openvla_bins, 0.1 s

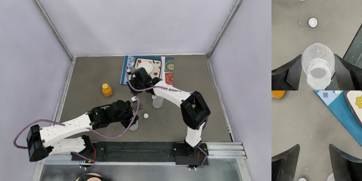R -1 -12 982, -46 -5 89, 74 -57 35, 60. L -19 152 847, 68 3 74, 47 75 -46, 61. Camera 964, -4 -50 -87

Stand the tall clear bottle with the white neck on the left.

128 128 128 128 128 128 179 128 128 128 128 128 128 150
